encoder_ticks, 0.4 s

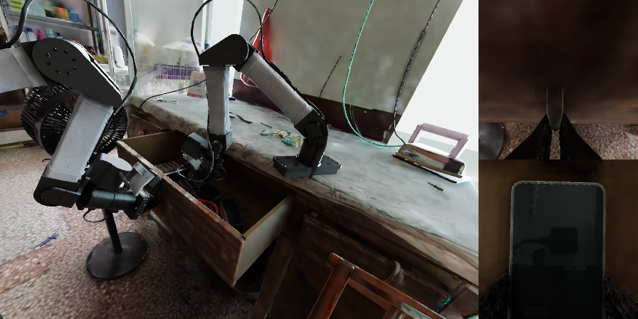R joints 57 147 49 29 16 22, 232 -139 50, 42 12 -90, 51 -85 13, 76. L joints -79 162 44 82 -17 -11, 124 15 76, 43 -70 -57, -85 -52 0, 9. Camera -391 -21 498, 82 -35 -44, -32 -94 15
2694,3726,2604,2380,2229,2294,76,1149,3893,2554,2982,1853,1923,9

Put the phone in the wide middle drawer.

2694,3726,2605,2374,2228,2296,40,1149,3893,2554,2982,1853,1923,0
